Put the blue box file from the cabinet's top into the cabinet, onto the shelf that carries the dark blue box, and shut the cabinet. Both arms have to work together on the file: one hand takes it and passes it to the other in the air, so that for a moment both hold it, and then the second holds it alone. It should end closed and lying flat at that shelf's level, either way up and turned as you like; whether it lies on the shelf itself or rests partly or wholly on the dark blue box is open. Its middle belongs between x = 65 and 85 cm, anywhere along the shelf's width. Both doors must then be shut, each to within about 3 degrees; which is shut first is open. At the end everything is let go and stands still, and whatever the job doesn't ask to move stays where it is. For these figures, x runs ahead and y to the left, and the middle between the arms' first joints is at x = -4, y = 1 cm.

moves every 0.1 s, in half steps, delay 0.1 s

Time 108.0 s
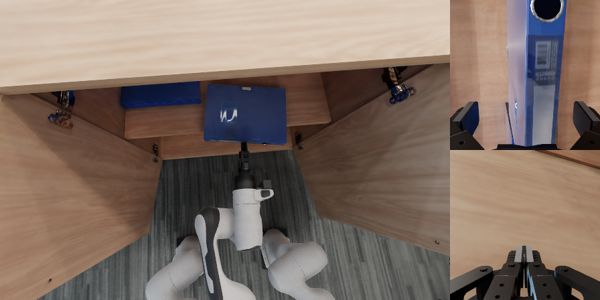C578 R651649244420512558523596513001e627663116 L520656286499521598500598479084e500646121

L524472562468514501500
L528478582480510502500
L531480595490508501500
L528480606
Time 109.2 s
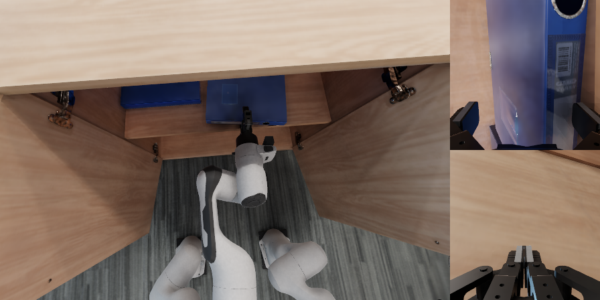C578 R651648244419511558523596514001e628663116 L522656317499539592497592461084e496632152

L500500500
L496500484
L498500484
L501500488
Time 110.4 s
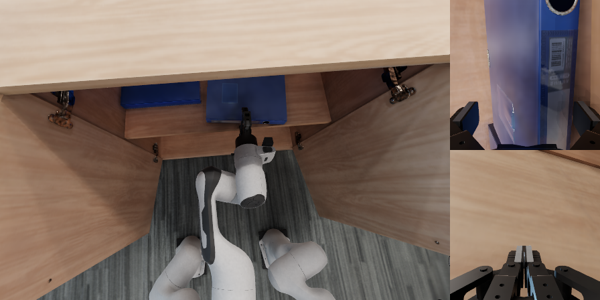C578 R651648244419511558523596514001e628663116 L522656316499539592498592461084e496632151

L504476498492500497500
L504472502491500495500
L505472508493502495500
L507474509493502495500
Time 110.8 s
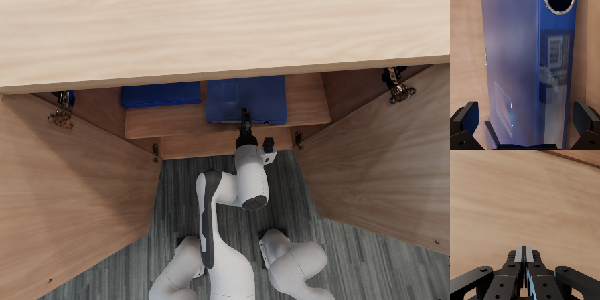C578 R651648244419511558523596514001e628663116 L521655314498542591499591458084e495631150

L508480517495504494500
L508482523496504496500
L509484533498504496500
L510484543
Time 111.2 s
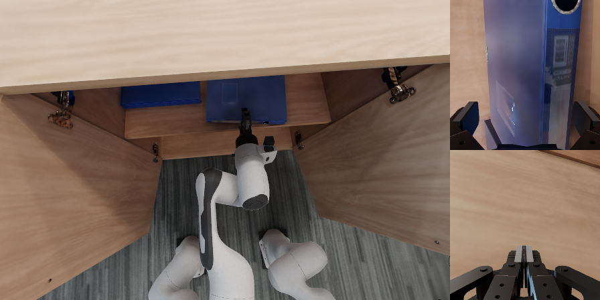C578 R651648244419511558523596514001e628663116 L521654314498543590500590457084e494631150

L511484551
L511482555
L511480555
L511478555
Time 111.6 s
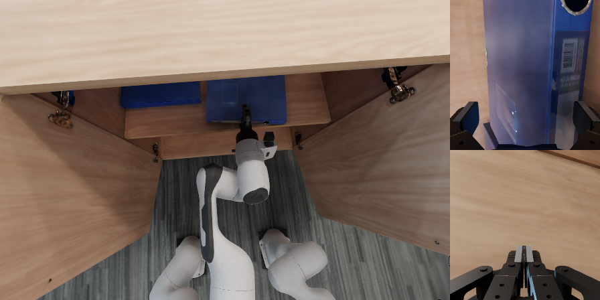C578 R651649244419511558523596513001e628663116 L522655318497544590500590456084e494631154

L511478547
L510478541
L507478527
L506478518
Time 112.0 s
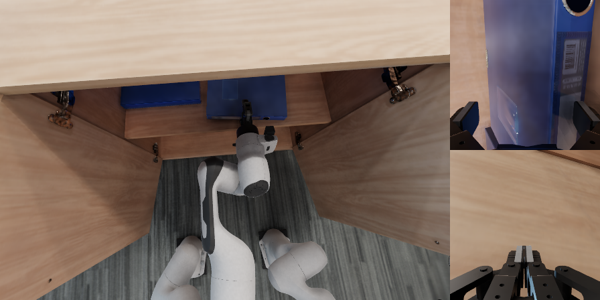C578 R651649244419511558523596513001e628663116 L522655323498544590500590456084e495631158

L503472488498504498500
L500464462496504498500
L494456420494504499500
L490456391490504499500
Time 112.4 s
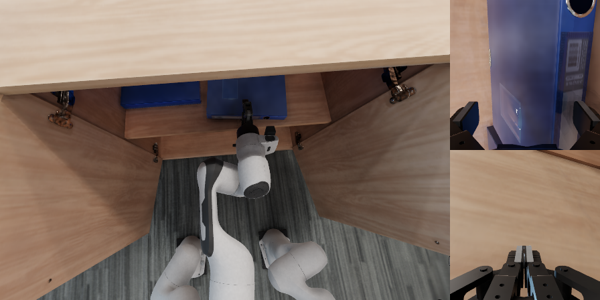C578 R651649244419511558523596513001e628663116 L522652320498544590501590456084e493630156

L471464370488500497500
L454466360487496495500
L424472353487486491500
L401474345487480487500
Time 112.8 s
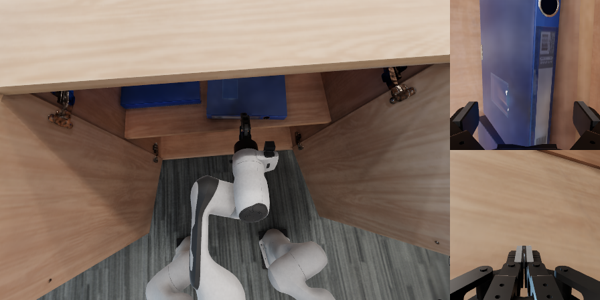C578 R651649244419511558523596513001e628663116 L519648303500552586503585448084e485628141

L382478340485474485500
L374482339484472483500
L372484339484472481500
L376486339484474481500
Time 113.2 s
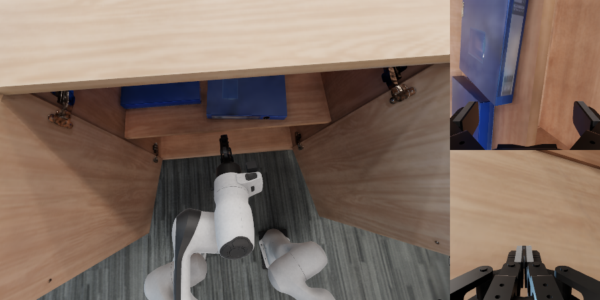C578 R651649244419512558523596513001e628663116 L502647282494561579518578440084e480635121

L378488341482474480500
L382488342482476480500
L387488344484476477500e489586411
L391488348484476477500e493584422
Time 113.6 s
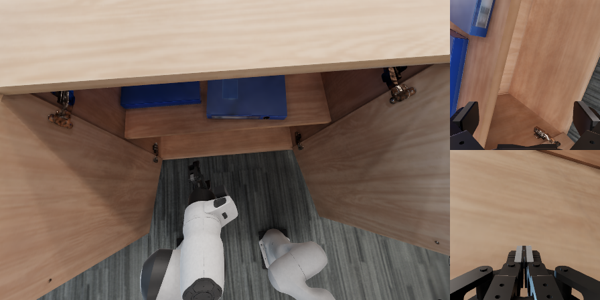C578 R651649244419512558523596513001e627663116 L482646259489572569534568435084e477645105

L393490349486474475500
L389488350488474475500
L385486352491470473500
L382484355497468470500
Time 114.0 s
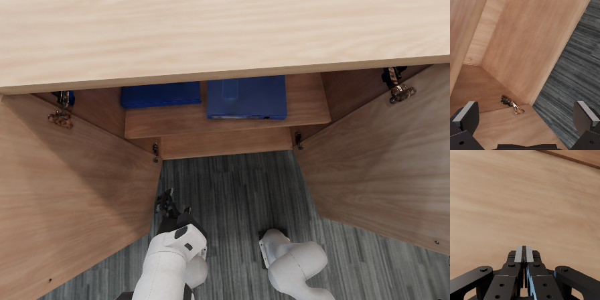C578 R651649244419512558523596513001e627663116 L464646237492580559551554433084e475655096

L380484357501466468460
L380484357505464467460
L380482357505462467460
L382480357507462465460
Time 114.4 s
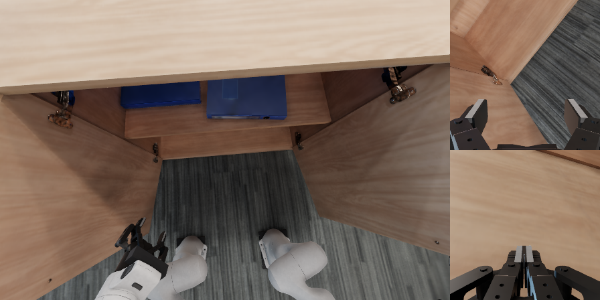C578 R651649244419512558523596513001e627663116 L445646216499583555570540441062e475664090

L382476357505462465460
L382472355505462465460
L382468355505462465466
L382466357505462465481
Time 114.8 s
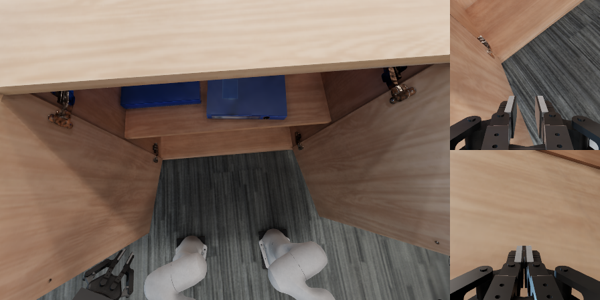C578 R651649244419512558523596513001e627663116 L426646196506583556585525454012e477670088

L379464365505466463495
L374464375504472461500e482442522
L355464413506490459500e434416524
L340466445508504457500
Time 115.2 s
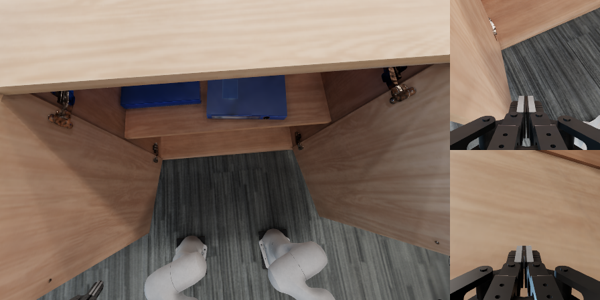C578 R651649244419512558523596513001e627663116 L408646176514578561594508468001e474669088

L329466480512522459499
L328464504516536460499
L361460515517534468499
L395454512516528476499
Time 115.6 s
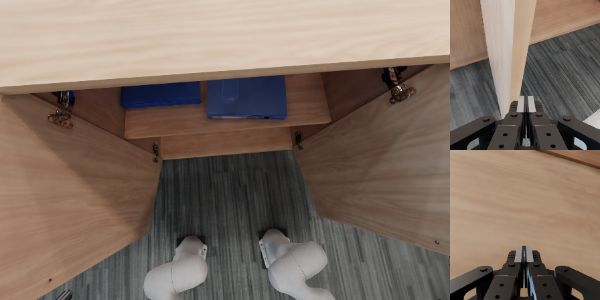C578 R651649244419512558523596513001e627663116 L384648173537569563591488460001e455660089

L442450498511516491499
L474448480510506499499
L493452469509500505499
L499458468509498505499
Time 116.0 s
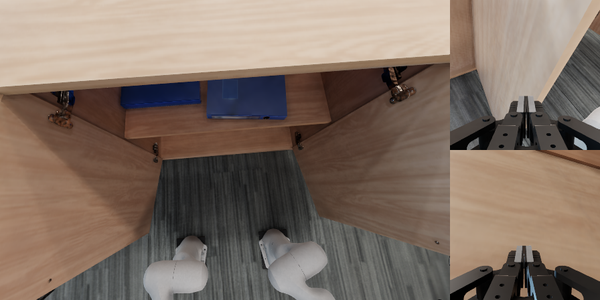C578 R651649244419512558523596513001e627663116 L374647177550563560585480450001e437656093

L500462474507498505499
L500466480507498505499
L498472484505498506499
L497482490
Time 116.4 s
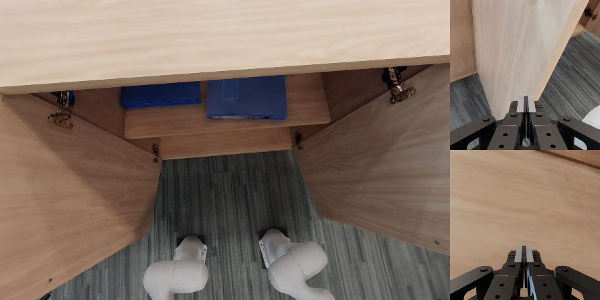C578 R651649244419512558523596513001e627663116 L374644174549561562585482450001e438655094

L498492498
hold
L500502504
hold
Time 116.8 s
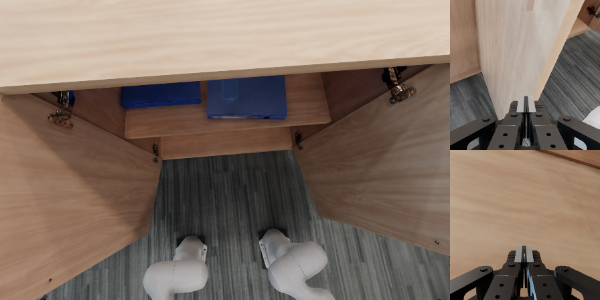C578 R651649244419512558523596513001e627663116 L374642173547563562586484451001e440653095

hold
hold
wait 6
L506502520508504495499
L508506539511506489499
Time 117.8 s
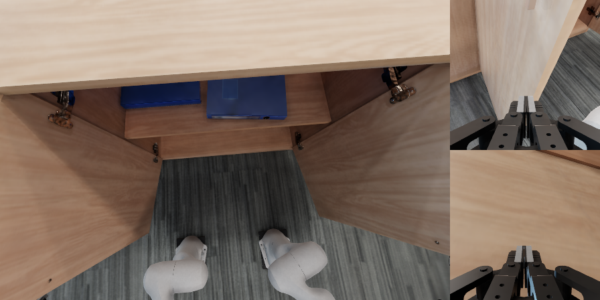C578 R651649244419512558523596513001e627663116 L374642174548562562586484451001e440652095

L513516591522510476499
L515524635529514467499
L521532673536516456499
L526536688540520452499
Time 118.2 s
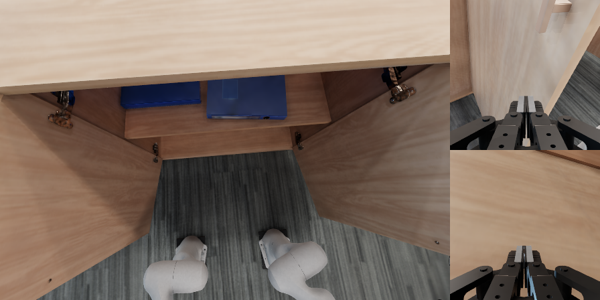C578 R651649244419512558523596513001e627663116 L375642185558550565580480444001e435654096

L530536684540518452499
L528532670540518456499
L532522622531512467499
L532514579524508476499
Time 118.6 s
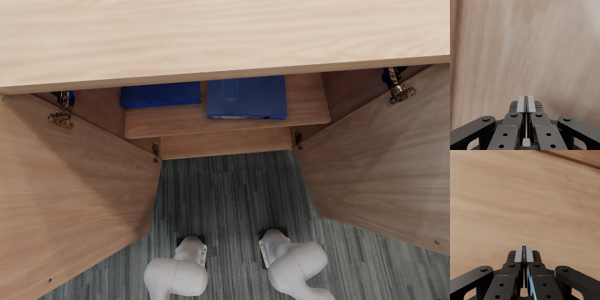C578 R651649244419512558523596513001e627663116 L379648213574521564568474431001e423658098

L541504534513500487499
L547498506508496495499
L551498491504492502499
L555500489501492506499
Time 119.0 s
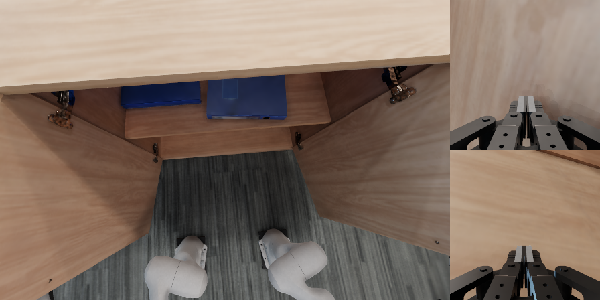C578 R651649244419512558523596513001e627663116 L385649221578510561562473426001e418661098

R490500497 L564502492499490508499
R482500496 L570506495497490508499
R465500489 L590506499497492510499
R452496484 L608506500495492513499
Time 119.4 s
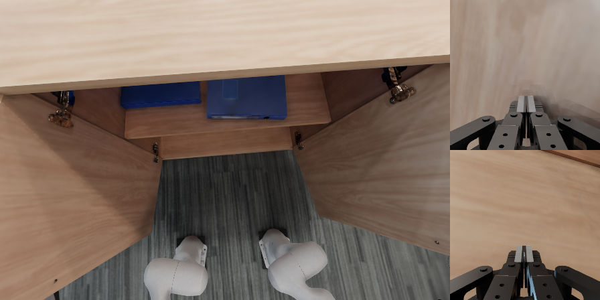C578 R650649244419512557523596513001e627663116 L393648219577514562564475427001e426661094

R444494479 L631508508493492515499e607506466
R440492478 L648508514492492517499
R433490476502502500499 L663510527490490519499
R425488475 L670512538488490519499
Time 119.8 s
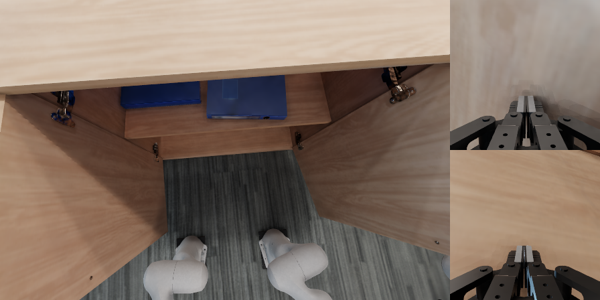C578 R643650242420515558526596511001e622662112 L411648219575522562566480427001e437661090

R405488471502498498499 L670514554488490519499
R387488471500496496499 L667516564488490519499
R363488473499496494499 L656518579488490519499
R347488476497496494499e430536444 L647520592488488519499
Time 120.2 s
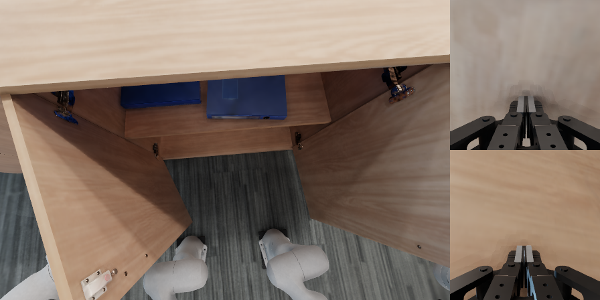C578 R632650239420519557530595509001e613661107 L436647227571533562569485429001e448661089

R330490486497496494499e433540446 L633522608492484519499
R317490493495496494499 L624520621496482516499
R308490510495496492499 L609522636498480516499
R305490521493496493499 L597524649496480516499
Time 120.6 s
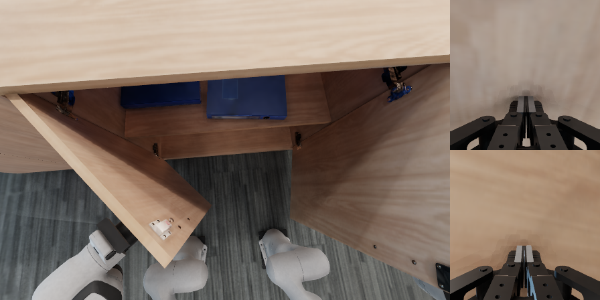C578 R609650239421527555537593508001e603661102 L458646241564540566574492433001e451658091

R313490536493498491499 L579526657494480517499
R320490547495500492499 L568526662493480515499
R335488562497506492499e511486511 L549520658493482515499
R342486575499508494499 L537516655493484513499
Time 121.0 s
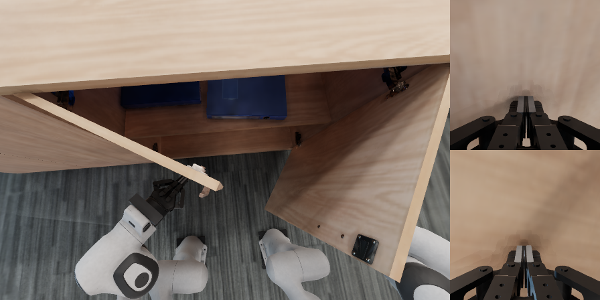C578 R583651247424535554544589505001e599660102 L471648259555543571579498439001e449646099

R350484593499510494499 L524512644493486513499
R355484606499512494499 L515512635495486511499
R371484619497512494499 L508512624497486510499
R382484628497512492499 L505512612497488508499
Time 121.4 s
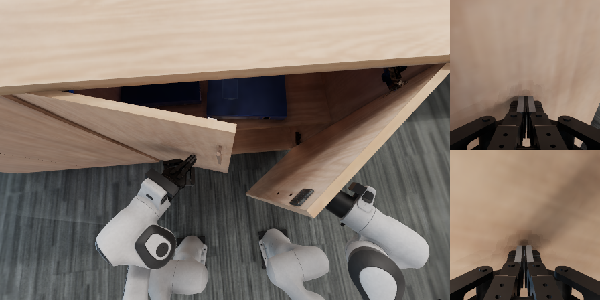C578 R563651260430538561550587503001e600654107 L477648275549547573582503443001e450634114

R400484628495512494499 L502510600497488506499
R414476629495512494499 L499510593499490506499
R429470621496510496499 L496510583498490504499
R438468612498510498499 L493510575498492504499
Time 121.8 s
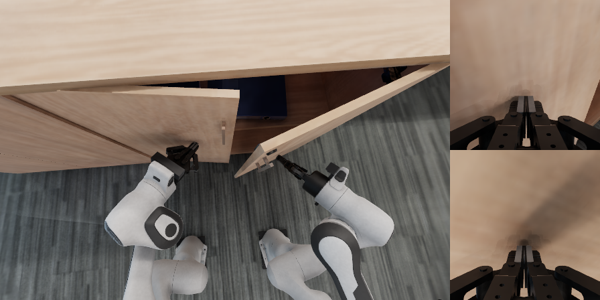C578 R551653277438543565556583499001e600640120 L478648286545549575584505446001e451628124

R447466601498508500499 L494510561498492504499
R452466591498508502499 L493510549498494502499
R457464578500506504499 L492512539498494502499
R460462570501506506499 L491512531498494502499
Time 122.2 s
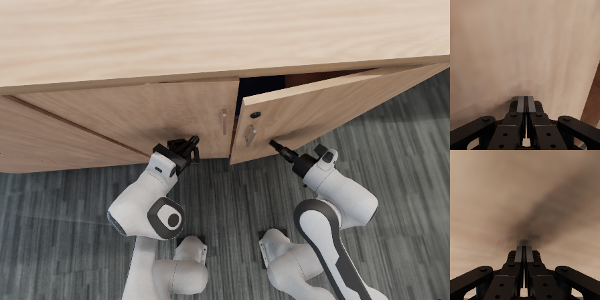C578 R547654290443547567560580495001e597630134 L478648291544549575584505447001e452625129

R464462562501504506499 L488510521500494502499
R467462553501504506499 L485506515500494502499
R470462541501502508499 L473492487498494502499
R471462529503502508499 L462478459498494502499
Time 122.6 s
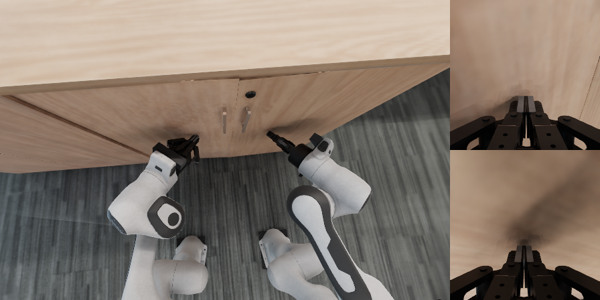C578 R545654298445548568561579493001e594626142 L478648291544549575585505447001e452625129

R472462519503500510499 L447462429498494502499
R473462513503500510499 L437452404498494504499
R476458506503500510499 L439464407496494504540
R480456500503500510499 L446480421496494504540
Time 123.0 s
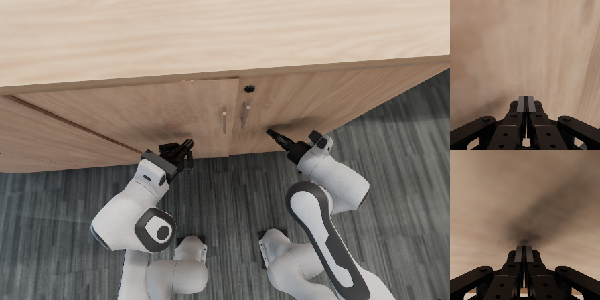C578 R545654300446549569561579493001e593625143 L473639284545548576584506447001e453628122

R500440474503500510499 L463506449494494505540
R517426446503500510499 L474524476492494505540
R538410418503500510499 L481532494492494505540
R552402395503498508499 L482534502492492505540
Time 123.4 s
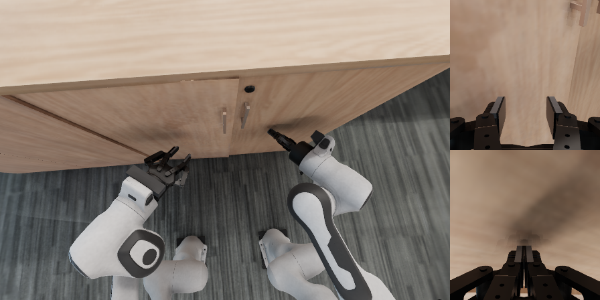C578 R547652299445548569560580493001e593626141 L470635275545546576584506446044e454633114

R546414397503498506540 L482530504492492505534e518498502
R533434408500500504540 L482528504492492505522
R514460434500500502540 L484522504494494505510
R498480458498500502540e515524464 L490514503496496504500
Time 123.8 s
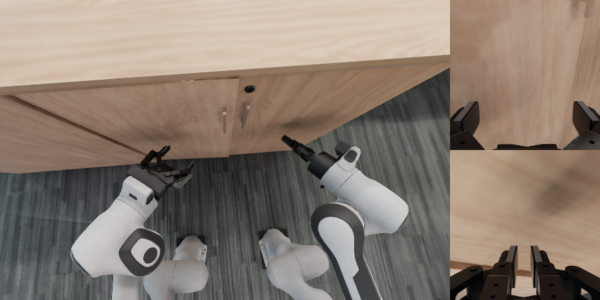C578 R555641288444545570558581494019e594631130 L469637275543548576585506448084e454633114

R489488473498500500540e514516481 L496506502
R486488479496500502540
R486484481498498502536
R486480481500498502524
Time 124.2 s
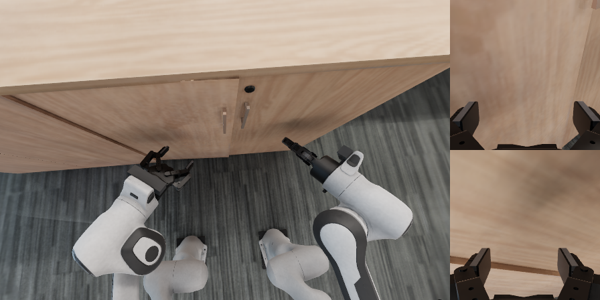C578 R556642286445546570559581493067e594633127 L468639275541550576586506449084e456633114

R486478481500498504512
R488480483
R495486488
R500496496
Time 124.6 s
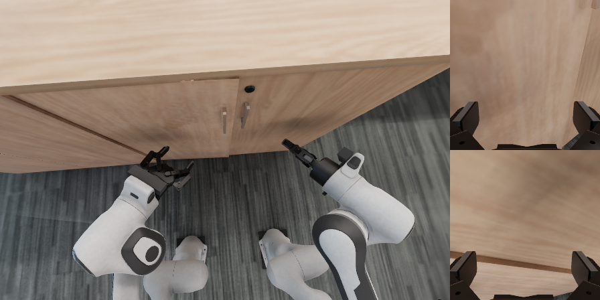C578 R554639284444545569558581494085e595634126 L468639275541550576586506449084e456633114

hold
R502506504
R502506504
R502506504
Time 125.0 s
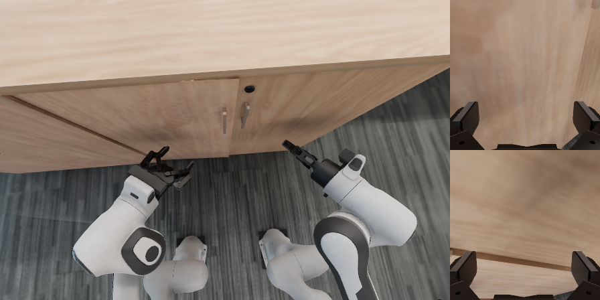C578 R554638283443545569557582494085e596634125 L468639275541550576586506449084e456633114

R500504504
R500502504
R498500504
R500500504
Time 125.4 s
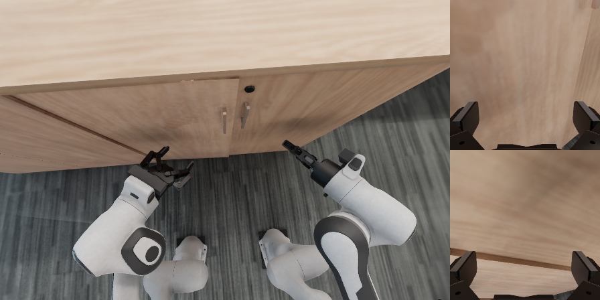C578 R554639283443545569557582493085e596634125 L468639275541550576586506449084e456633114

R500500504
R500500504
R500500504
R500500504
R500500504
R500500504
R500500504
R500500504
R500498504
R500498504
R500496502
R500496502
R502496502
R502496502
R500496502
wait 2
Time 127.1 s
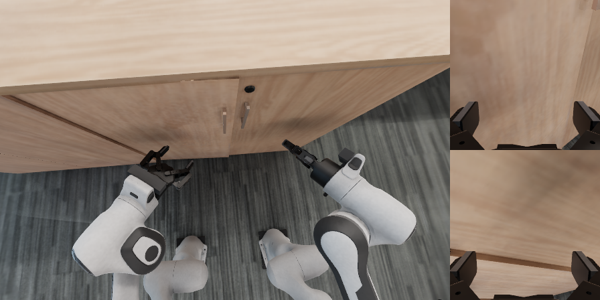C578 R554639284443545569557582494085e596634126 L468638276542550576586506449084e456633114

done
